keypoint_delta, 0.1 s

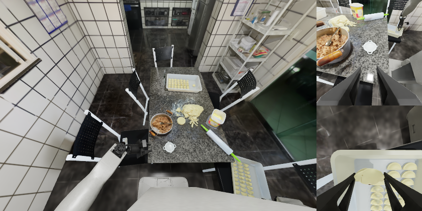R 788 1060 -169, -7 97 -23, -95 0 30, 68. L -54 753 183, 83 52 18, 21 0 -98, 40. Base. Camera 845, 0 80 59, 100 -1 0

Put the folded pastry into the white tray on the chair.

R499512500495500502504500499 L501502498501500496500500504 B500500500
